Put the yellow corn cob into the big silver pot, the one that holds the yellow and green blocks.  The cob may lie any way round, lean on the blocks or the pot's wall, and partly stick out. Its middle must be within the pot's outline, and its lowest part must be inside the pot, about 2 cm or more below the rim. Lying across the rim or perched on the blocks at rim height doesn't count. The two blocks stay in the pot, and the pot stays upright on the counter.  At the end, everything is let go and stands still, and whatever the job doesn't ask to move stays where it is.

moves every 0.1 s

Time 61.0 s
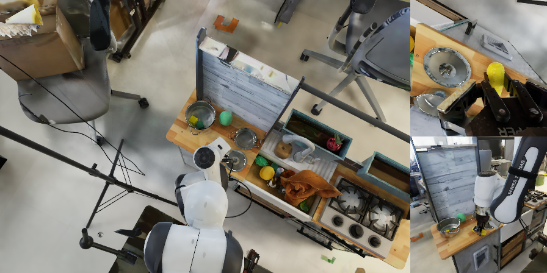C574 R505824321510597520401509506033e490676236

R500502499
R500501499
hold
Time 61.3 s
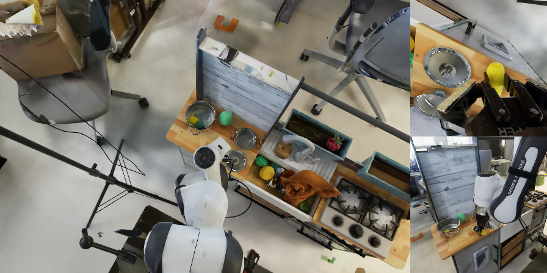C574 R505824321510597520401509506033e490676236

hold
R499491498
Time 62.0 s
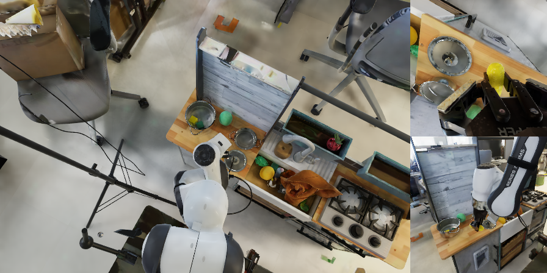C574 R505815326509597524401508506033e489670235

R482439530502500503490
R481456541503500504490
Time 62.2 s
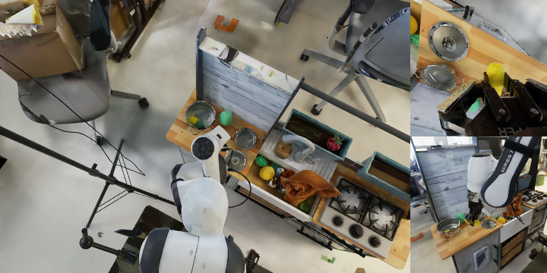C574 R502806331508596526400506507033e489666234

R483474551503500504490
R485488559504500504490
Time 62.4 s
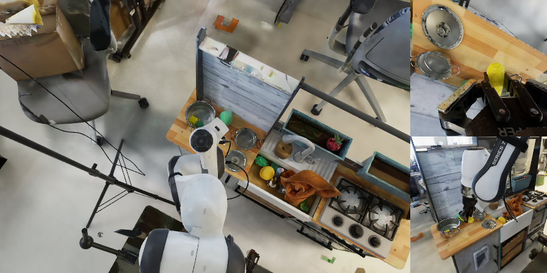C574 R500802339506596528400504507033e489667234

R487496560504499503490
R488501559504499503490
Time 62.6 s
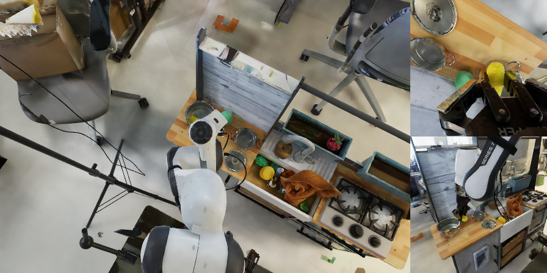C574 R498801347504595531400502507033e489672235

R490502552503500502490
R491500547502500502490
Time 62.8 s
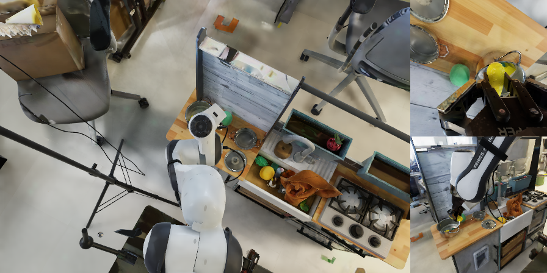C574 R497802354503594533400501507033e489678237

R493498538
R493496532
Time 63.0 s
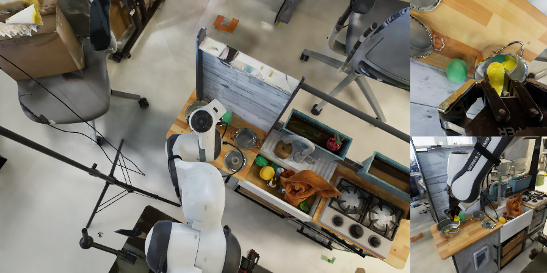C574 R497803358502594534400500507033e489683238

R494494522
R493494514
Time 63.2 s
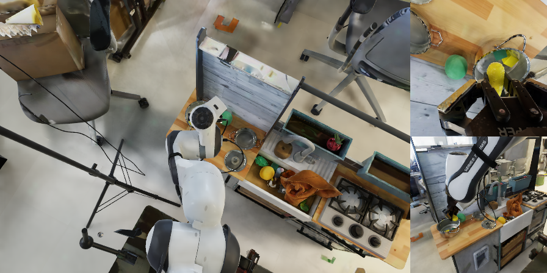C574 R497803361502594534400499507033e489686238

R493493509
R492492506
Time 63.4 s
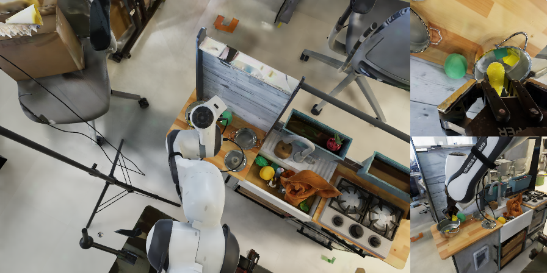C574 R497804362502594534400499507033e489687238

R492492504
R492491504
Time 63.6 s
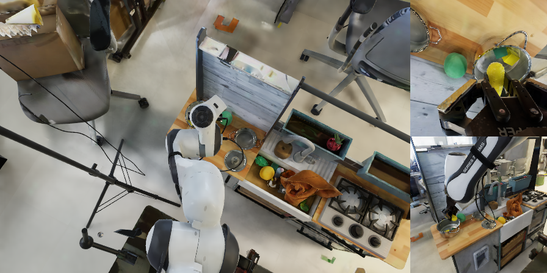C574 R497803362502594534400500507033e488688239

R493492503
R495494501
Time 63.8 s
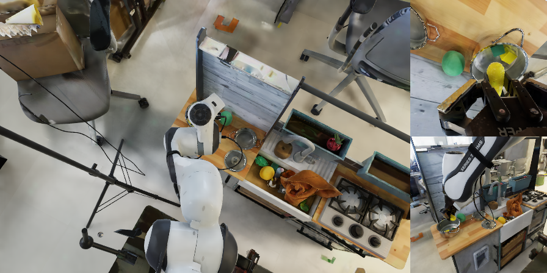C574 R495802363502594534400500506033e488688239

R499497499
R501498498
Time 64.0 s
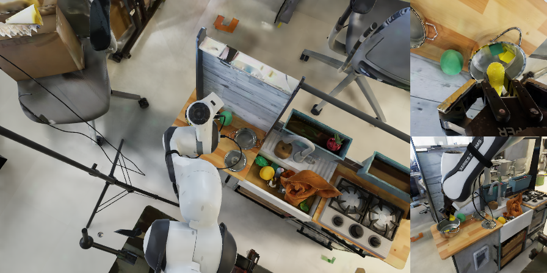C574 R495802364502594533400500506033e487688239

R503499498
R503499498
R502499498
R502499498
R502498498
R502499498
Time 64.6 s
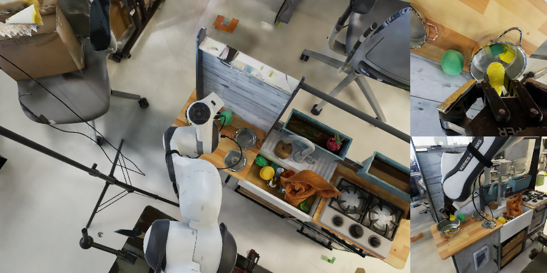C574 R495802364502594533400500506033e487688239

R501499498
R500500498
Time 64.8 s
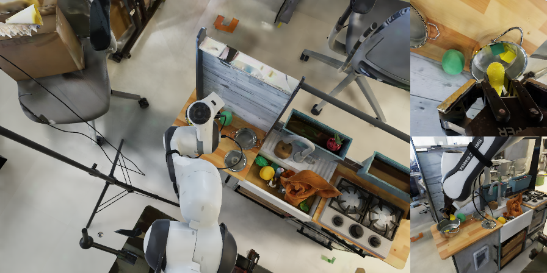C574 R495802363502594533400500506033e487687239

R499500498
R499500498
R497511500
R496522501
R496532503
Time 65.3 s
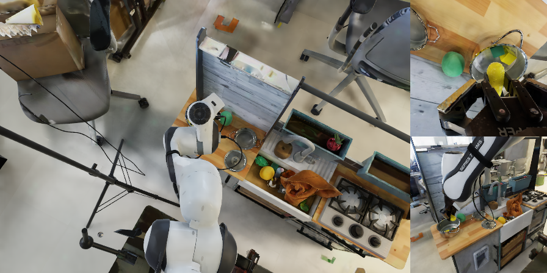C574 R495804362502595532400500506033e487688239

R496539505
R497537509
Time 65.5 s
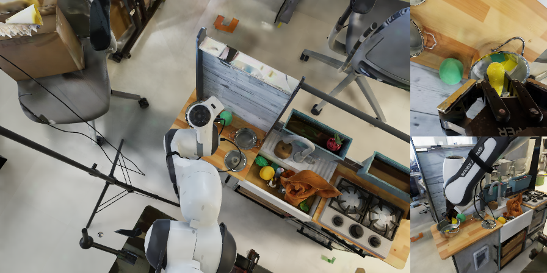C574 R495808361502595531400500507033e487691239

R498532512503500500490
R499522514504499499490
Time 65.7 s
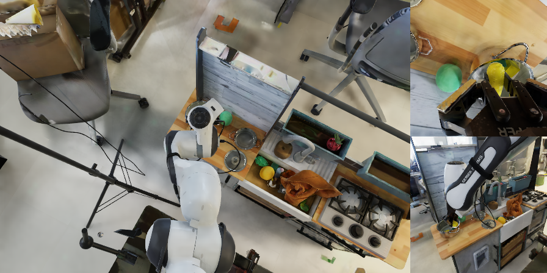C574 R494813361501595530400499507033e487695239

R499514514504499499490
R499508514504499499517
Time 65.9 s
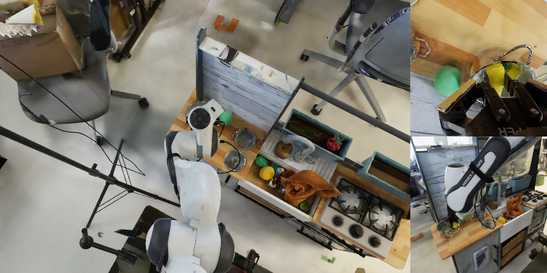C574 R494814361501595531400499507033e487697239

R499506513504499499517
R499504512504499499517
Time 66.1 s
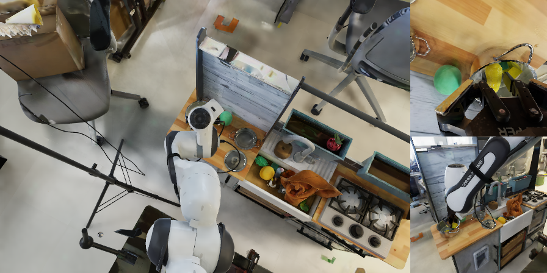C574 R495814361501595531400499507045e487697239

R499503512504499499509
R498495510503500499500
